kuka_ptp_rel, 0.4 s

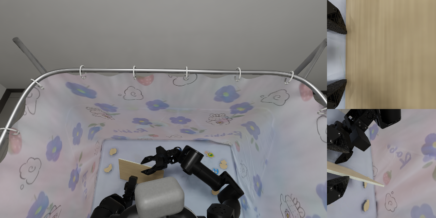R joints -29 -31 46 -122 -28 49 50, 291 114 220, -20 86 -47, 97 11 -20, 48. L joints 40 25 -11 -139 31 56 25, 223 161 -1, 50 -13 -85, -23 -97 1, 89. Camera 77 -24 1343, 49 1 -87, 1 -100 0

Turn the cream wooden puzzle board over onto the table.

R: PTP_REL {A1 0.72, A2 0.66, A3 0.93, A4 -2.97, A5 1.07, A6 0.81, A7 3.32}
R: GRIP(45.9)
L: PTP_REL {A1 6.36, A2 3.21, A3 -0.76, A4 2.71, A5 -5.01, A6 -15.56, A7 -4.09}
L: GRIP(87.9)
